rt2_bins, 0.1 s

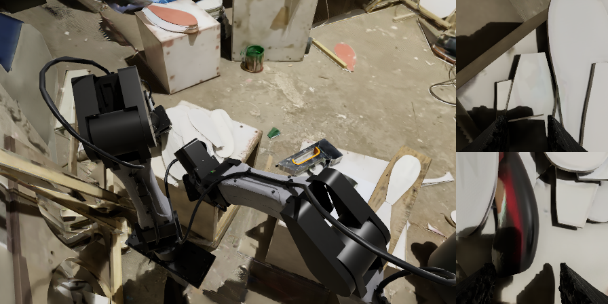R 188 256 20, 35 43 -83, 78 -63 -1, 48. L 279 453 20, 44 7 -89, 75 -58 33, 30. Camera -124 4 704, 51 28 -81, 48 -87 0

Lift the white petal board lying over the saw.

0 129 129 126 127 127 127 124 128 128 128 128 128 128 208
